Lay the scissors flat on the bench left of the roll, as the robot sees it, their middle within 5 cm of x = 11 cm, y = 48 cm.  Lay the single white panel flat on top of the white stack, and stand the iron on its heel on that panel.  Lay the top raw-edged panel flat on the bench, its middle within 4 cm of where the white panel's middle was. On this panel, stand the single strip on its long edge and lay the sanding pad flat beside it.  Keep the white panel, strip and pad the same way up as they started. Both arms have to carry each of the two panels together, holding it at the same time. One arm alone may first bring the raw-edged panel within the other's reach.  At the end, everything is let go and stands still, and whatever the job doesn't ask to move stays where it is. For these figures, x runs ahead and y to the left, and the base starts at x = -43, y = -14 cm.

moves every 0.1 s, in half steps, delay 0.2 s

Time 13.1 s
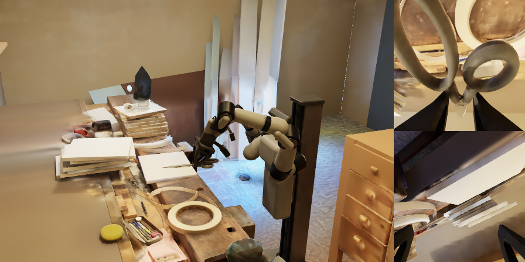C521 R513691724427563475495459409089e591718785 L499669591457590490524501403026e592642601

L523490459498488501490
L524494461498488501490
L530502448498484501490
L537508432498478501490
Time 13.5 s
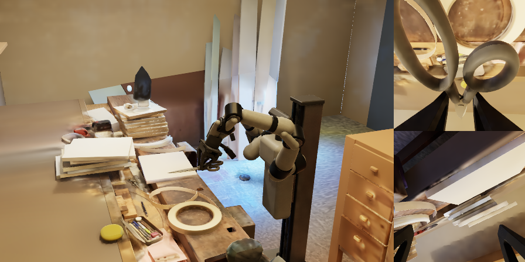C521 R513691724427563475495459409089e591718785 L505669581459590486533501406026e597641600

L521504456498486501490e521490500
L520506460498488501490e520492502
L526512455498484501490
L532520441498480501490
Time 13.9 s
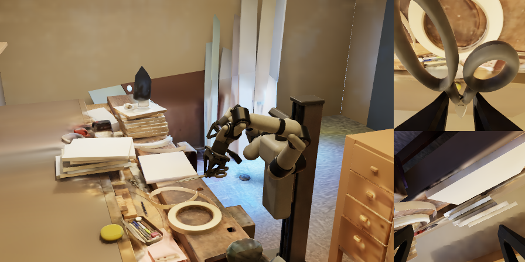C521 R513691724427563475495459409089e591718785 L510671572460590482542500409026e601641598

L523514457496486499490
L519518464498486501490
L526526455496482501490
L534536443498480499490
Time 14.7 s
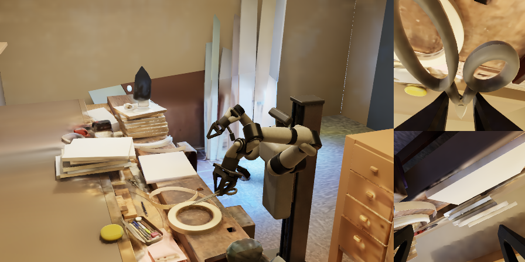C521 R513691724427563475495459409089e591718785 L520682555465590474561501421026e610645593

L517530470498488499490
L514526475496490501490
L515536469495488503490
L524558461498484499490
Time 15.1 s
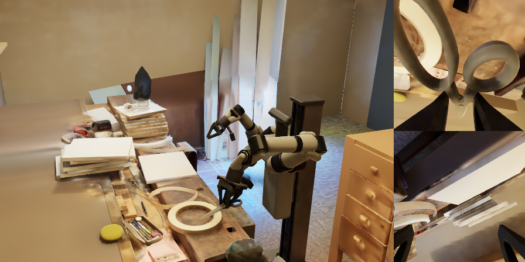C521 R513691724427563475495459409089e591718785 L525690547468590470569501427026e615649590

L513538477498490499490
L506532485498494501490e516522488
L507540483495492503490e518520489
L510558482498492499490
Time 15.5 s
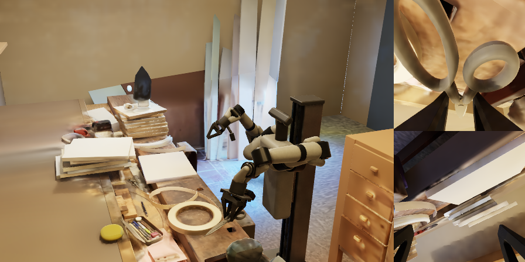C521 R513691724427563475495459409089e591718785 L529701541471590468575501434026e618653587

L502550492
L495532496
L496524499
L498522499498498501490
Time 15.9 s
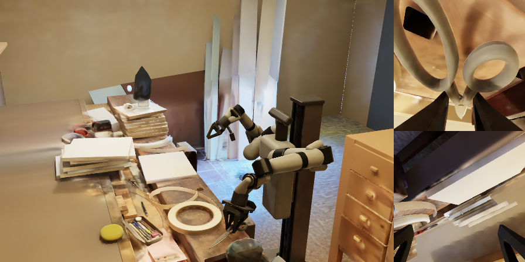C521 R513691724427563475495459409089e591718785 L531711538473590467577500436026e620655586

L496514499
L496508501
L496508501
L498512501
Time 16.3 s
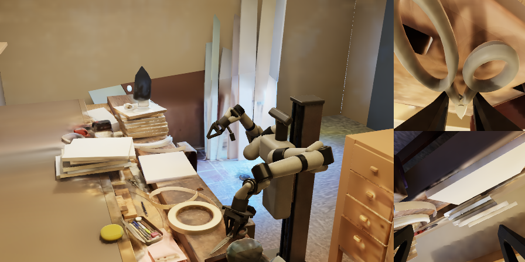C521 R513691724427563475495459409089e591718785 L531715538473590466578500437026e620656586

L496512501
L496512501
L496514501
L498508501
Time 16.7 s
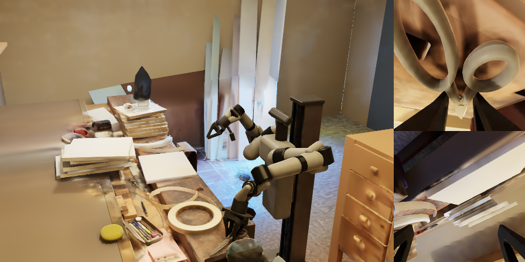C521 R513691724427563475495459409089e591718785 L531718538473590466578500437026e620656586

L498502501
hold
hold
hold
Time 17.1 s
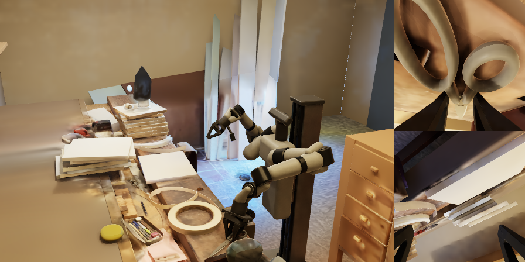C521 R513691724427563475495459409089e591718785 L531719538473590466577500437026e620656586

R500500500500500500460 L498500499499500502520
R500500500500500500460 L498500501499500502520
R500500500500500500472 L499502502500500500518
R500500500500500500492 L501502498
hold
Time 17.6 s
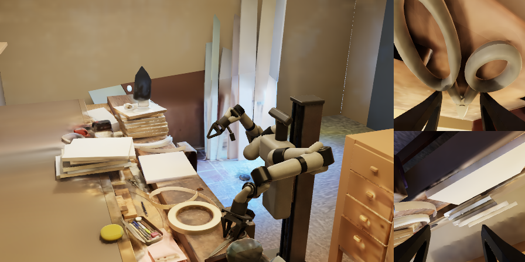C521 R513691724427563475495459409045e591718785 L530719539472590466577501437044e620656586

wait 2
R489500503497500497500 L502470501
R477498506494502492500 L500442500
R467496507491502489500 L497430518498502508500
R463498506493502489500 L498434535494504513500
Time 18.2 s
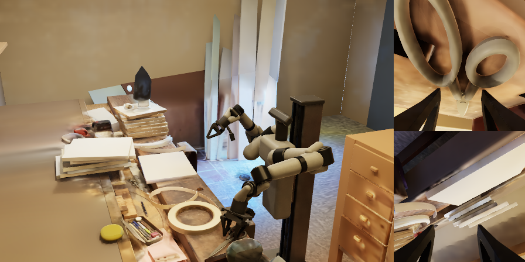C521 R511691725428565474493457410045e590717785 L530714539472590467577501437044e621654587

R467498507494502492500e470490504 L496444543496506513500
R472496504494502492500e474492503 L489456551497506518500
R473494507494504492500 L490474564498508522500
R472496509494504492500 L489482574497510524500
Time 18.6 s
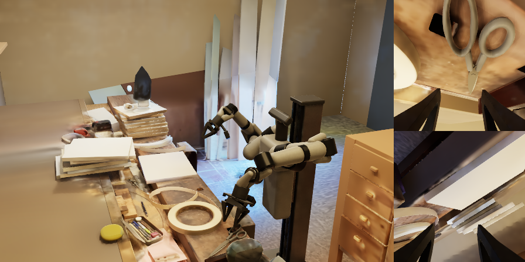C521 R504691726433568470489452413045e585714787 L529704549461585466575507434044e627647594

R473502507495502490500 L488478569501510525500
R473500507494502492500 L487478571503510524500
R473500507494504492500 L487484571503510524500
R474502505496504493500 L484488575508510523500
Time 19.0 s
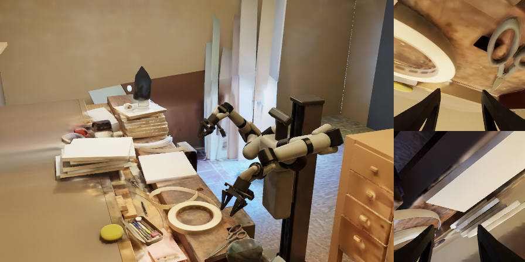C521 R500691727437571469485449415045e582712787 L527702562447579469569519430044e633642600

R474502505497502491500 L485486573510510522500
R474502505495502490500 L483486572511510520500
R474500505494502492500 L483490572513510519500
R474502503494502492500 L482490574516510517500
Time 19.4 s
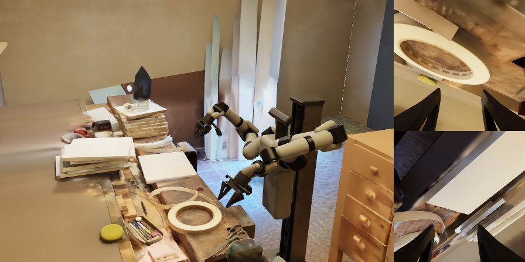C521 R495692728441574468480448417045e579709788 L524701576435572478560532427044e637640603

R472502502495502490500 L482492574518510516500
R472502502495502490500 L478492575518510516500
R475504501495502490500 L477494577521512513500
R475504501495502490500 L477496579522512511500e500526477
